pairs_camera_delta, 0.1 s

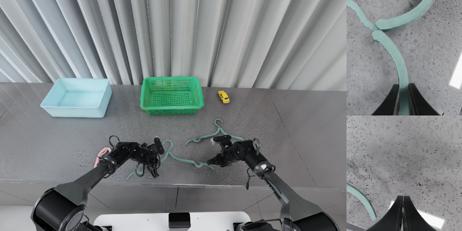R 209 214 773, -16 46 88, 96 -14 24, 0. L -75 214 778, 40 43 81, 41 70 -58, 9. Camera 788, 2 -63 -78

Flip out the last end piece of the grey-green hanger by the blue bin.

R: position x=+0 y=-24 z=+6 rotation rx=+4.3 ry=+0.0 rz=+2.6 | L: position x=-51 y=-27 z=+3 rotation rx=+1.3 ry=+2.1 rz=+4.1 grip=-9
